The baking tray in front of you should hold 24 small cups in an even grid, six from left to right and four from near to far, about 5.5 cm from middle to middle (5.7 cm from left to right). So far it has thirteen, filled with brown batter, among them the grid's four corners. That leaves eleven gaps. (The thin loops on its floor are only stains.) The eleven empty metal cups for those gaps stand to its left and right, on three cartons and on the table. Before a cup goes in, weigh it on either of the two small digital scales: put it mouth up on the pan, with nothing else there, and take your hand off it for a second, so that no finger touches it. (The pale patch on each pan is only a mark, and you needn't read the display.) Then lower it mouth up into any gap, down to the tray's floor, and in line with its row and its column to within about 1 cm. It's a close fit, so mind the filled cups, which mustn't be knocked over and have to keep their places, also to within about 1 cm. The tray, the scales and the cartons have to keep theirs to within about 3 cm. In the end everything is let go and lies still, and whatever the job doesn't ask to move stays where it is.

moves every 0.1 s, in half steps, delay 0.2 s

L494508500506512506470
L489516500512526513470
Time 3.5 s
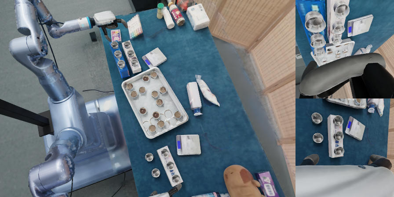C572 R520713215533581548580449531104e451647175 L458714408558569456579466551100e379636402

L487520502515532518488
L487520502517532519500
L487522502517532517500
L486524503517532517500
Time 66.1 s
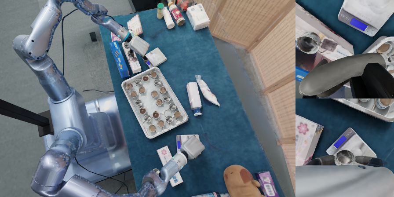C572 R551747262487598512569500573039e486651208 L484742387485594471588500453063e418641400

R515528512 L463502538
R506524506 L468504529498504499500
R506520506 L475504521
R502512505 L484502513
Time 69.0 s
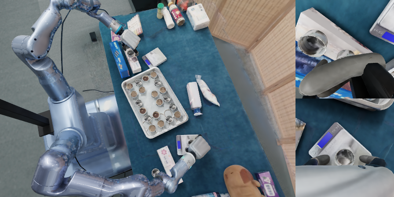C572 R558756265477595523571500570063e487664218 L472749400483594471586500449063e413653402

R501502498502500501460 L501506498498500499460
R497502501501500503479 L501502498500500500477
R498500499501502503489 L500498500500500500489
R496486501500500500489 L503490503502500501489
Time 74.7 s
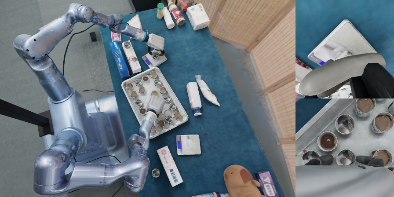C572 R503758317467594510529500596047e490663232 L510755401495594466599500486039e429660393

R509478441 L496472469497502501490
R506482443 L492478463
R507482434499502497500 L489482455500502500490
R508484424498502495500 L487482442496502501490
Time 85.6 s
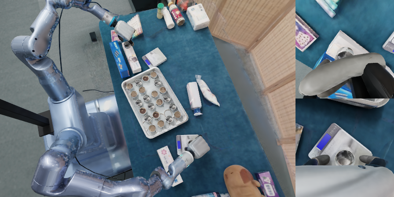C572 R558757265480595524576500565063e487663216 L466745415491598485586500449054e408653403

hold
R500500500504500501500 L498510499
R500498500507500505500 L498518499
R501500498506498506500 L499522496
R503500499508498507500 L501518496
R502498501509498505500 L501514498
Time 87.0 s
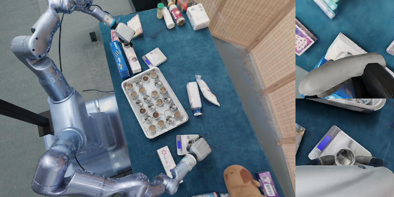C572 R557756265473591532576500565039e487664218 L466749415491598485586500449038e408658402

R473460544502488501490 L566484482501480498490
R473470544502490501490 L561490480498482499490
R472476541502490501490 L558498481500484500490
R465482549502486501490 L566504482500482500490
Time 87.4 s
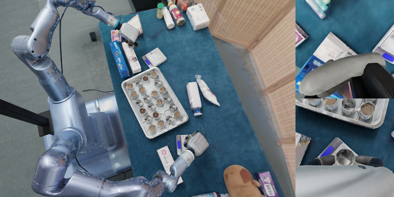C572 R553750271471591530571500570039e488657217 L474746412493599484590500457038e411649402

R459482560502484501490 L573504474497478501490
R477486539500490500490 L547502481500486500490
R478490537500490500490 L546508478497488501490
R469492544500488500490 L557514483499482502490
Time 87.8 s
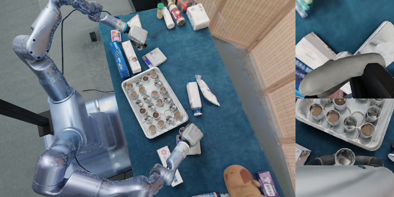C572 R545747281468591527564500577039e489653218 L486746409495599484595500469038e415647401

R455492560502484501490 L574514472500480500490
R474494537502490501490 L545510476497488501490
R473498539502490501490 L538514478496488501490
R465502549500486500490 L549522482500484500490
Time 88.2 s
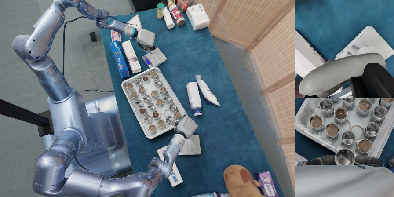C572 R540746289466591524557500582039e490651220 L496748407497599485598500479038e419648400

R453500566501482503490 L562524471496482501490
R471500538501490503490 L539516476496488501490
R472506537502490501490 L523516485497494501490
R469512540500488500490 L517520489497494501490
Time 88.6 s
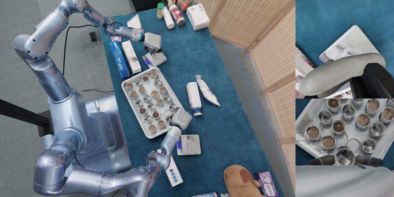C572 R532746299463591520549500587039e491652224 L506751403499599484599499489038e424653397

R464510546500486500490 L517520489
R476508536500490500490 L514516490497496501490
R486506520 L509510493
R490510516500496500490 L505506493
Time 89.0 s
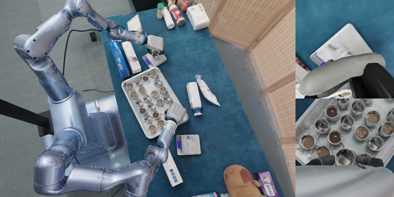C572 R526748306462591518542500591039e491654228 L510754402499599483600500493038e426656395

R491514514 L502506494
R491514514502496501490 L501508496
R493510512 L501508496
R495510509 L499506497
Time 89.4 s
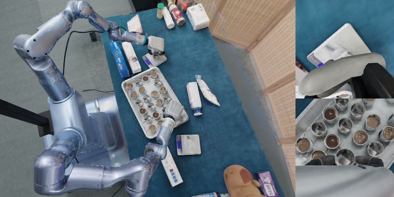C572 R524750309462591516539500592039e491656230 L511756401499598483600500494038e427658394

R492510510500498500490 L499506497
R497508509 L499506497
R498504506 L499506497500500500537
L499506497500500500537
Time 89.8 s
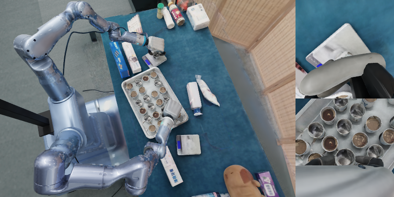C572 R523752311461591516538500593039e491658232 L511756401499598483600500494038e427659394

L499502497500500500522
L501498498500500500506
L501498498485500501500
L500498500468500501500
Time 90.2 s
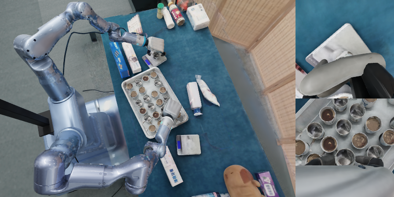C572 R522753311462591516537500593039e491659232 L511757401499599483600500494062e427659394

L496504511486504503500
L497506509503506503500
L504500495
L503500497
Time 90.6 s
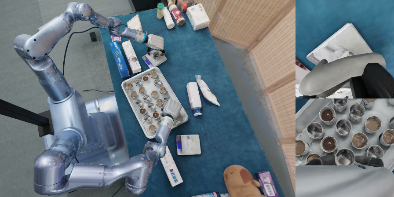C572 R522753311461591516538500593039e491659232 L510757402498595469600500494063e427660394

hold
hold
hold
hold
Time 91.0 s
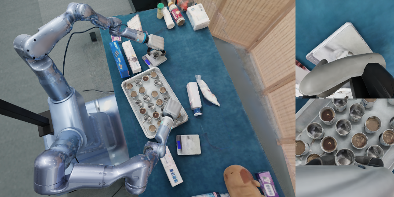C572 R522753311461591516538500593039e491659232 L511757401498595469600500494063e428660393

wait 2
R502512501 L500498500496500499500
R502524501 L500498500492500499500
R498532499 L499500504489500500500
R497532497 L501500504489500500500
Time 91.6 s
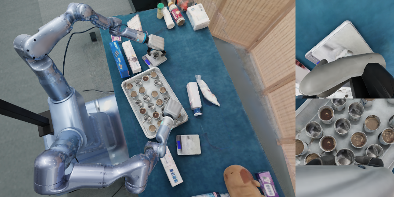C572 R523754312461591516538500592039e491660233 L511757401498594467600500494063e428660393

R497524497 L501498503491502501500
R497516497 L500498500491502501500
R499508497500498500521 L499500502496502501460
R499506496500498500521 L500502500497500501460
